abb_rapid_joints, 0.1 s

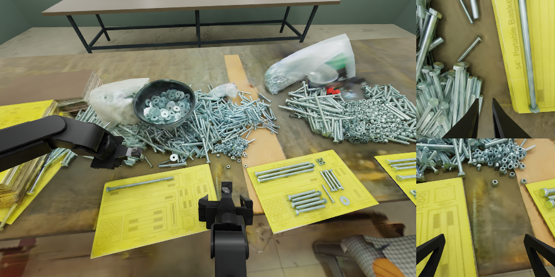R joints -1 6 -2 -107 -5 0 58, 435 -249 54, 76 -3 -64, -2 -100 2, 99. L joints 75 -19 -92 59 52 -46 -58, 552 92 81, 17 -4 -98, -98 6 -17, 16. Camera 287 -205 557, 60 1 -80, 0 -100 -1
T_ROB_R: MoveAbsJ [-0.9,6.1,-2.3,-107.3,-5.0,-0.2,58.3], vmax, fine, tool0;
T_ROB_R: g_MoveTo 99.2;
T_ROB_L: MoveAbsJ [75.0,-19.3,-91.7,59.3,51.8,-46.1,-58.0], vmax, fine, tool0;
T_ROB_L: g_MoveTo 15.8;

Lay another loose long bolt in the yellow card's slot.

T_ROB_L: MoveAbsJ [76.3,-19.8,-92.5,54.5,46.6,-51.4,-51.8], vmax, fine, tool0;
T_ROB_L: g_MoveTo 15.1;
